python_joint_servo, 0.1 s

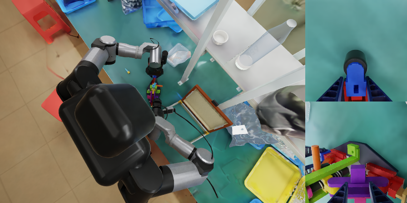R joints -61 -39 97 -124 4 56 78, 273 67 87, 49 52 -70, -45 -54 -71, 30. L joints -47 49 -49 -84 63 80 2, 376 232 31, 0 0 -100, 76 -65 0, 33. Camera 118 -109 1044, 13 19 -97, 81 -58 0
right.servo_j([-1.057, -0.685, 1.689, -2.157, 0.063, 0.984, 1.353])
right.gripper.move(0.030)
left.servo_j([-0.822, 0.854, -0.864, -1.458, 1.099, 1.389, 0.026])
left.gripper.move(0.033)

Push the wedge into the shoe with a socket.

left.servo_j([-0.823, 0.859, -0.860, -1.463, 1.097, 1.383, 0.025])
left.gripper.move(0.038)
